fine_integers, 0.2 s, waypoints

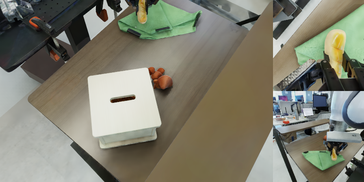R 464 149 50, -3 0 -100, 66 75 -2, 27. Camera 816 -264 542, -30 33 -89, 74 67 0
46392,14906,4987,-11089,-29141,207,2657

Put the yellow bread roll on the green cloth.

47241,15023,3053,-11335,-29242,-10,2661
